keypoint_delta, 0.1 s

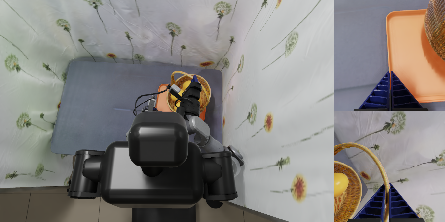R 125 973 478, 8 28 96, 38 -90 23, 9. L -71 1268 416, 14 70 70, 98 -1 -20, 5. Camera 1289, 0 95 30, 100 0 0

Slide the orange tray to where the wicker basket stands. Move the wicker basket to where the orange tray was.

R500500500504492502497508498 L514502495495501501504501499
